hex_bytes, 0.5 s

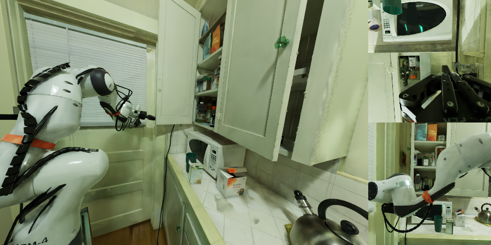R -221 114 946, 95 24 19, -19 -2 98, 0. Camera 496, 1 13 99, 100 -7 0

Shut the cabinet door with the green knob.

77650A9E37C97FB7E4FFF
